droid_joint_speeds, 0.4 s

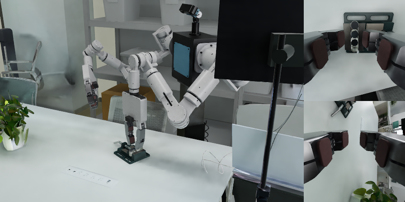R joints 150 -84 76 68 73 -93 59, 607 -87 194, 10 86 -51, 40 43 81, 38. L joints -136 -84 138 -110 -49 129 -91, 461 266 81, 0 0 -100, 30 -95 0, 52. Camera 903 1738 885, -32 -88 -34, -94 34 0

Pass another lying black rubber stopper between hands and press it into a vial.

[0.00, 0.00, 0.00, 0.00, 0.00, 0.00, 0.00, 0.63, -0.06, -0.02, -0.04, 0.00, -0.06, 0.05, -0.02, 0.49]
